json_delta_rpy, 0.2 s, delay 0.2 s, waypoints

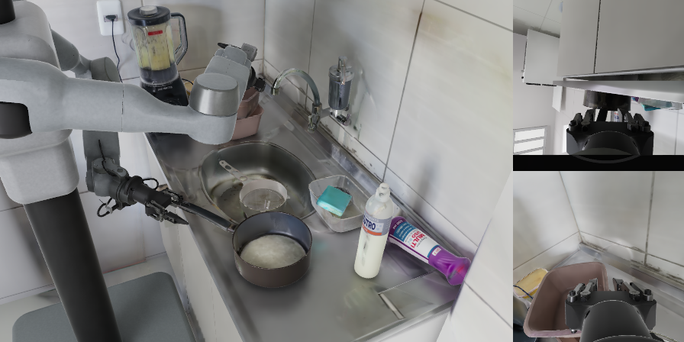R 649 220 180, 50 64 -57, 69 -70 -18, 32. L 301 -147 46, 60 -79 -10, 79 61 -9, 47. Camera 112 -1018 838, 32 74 -59, 92 -40 0

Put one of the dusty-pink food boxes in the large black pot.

{"right": {"position": {"x": -0.6, "y": 2.5, "z": -8.4}, "rotation": {"roll": 0.1, "pitch": -0.1, "yaw": 0.2}, "grip": 0.35}, "left": {"position": {"x": 0.0, "y": 0.0, "z": 0.2}, "rotation": {"roll": 0.2, "pitch": -0.7, "yaw": 0.5}, "grip": 0.53}}
